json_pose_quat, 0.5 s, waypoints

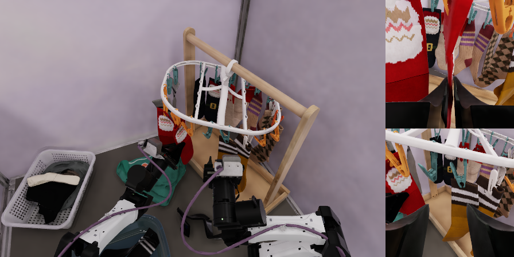R 238 -243 410, 91 -39 14, -39 -92 -1, 50. L 401 -174 327, 50 -81 32, -87 -47 15, 5. Camera -121 -16 1013, 62 -24 -74, -38 -93 -1
{"right": {"position": [0.238, -0.243, 0.410], "rotation": [0.148, 0.641, -0.135, 0.741], "gripper": 0.050}, "left": {"position": [0.401, -0.174, 0.327], "rotation": [0.452, 0.530, -0.242, 0.675], "gripper": 0.005}}

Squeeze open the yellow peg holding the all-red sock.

{"right": {"position": [0.236, -0.243, 0.415], "rotation": [0.148, 0.636, -0.123, 0.748]}, "left": {"position": [0.401, -0.175, 0.324], "rotation": [0.450, 0.532, -0.252, 0.672], "gripper": 0.000}}
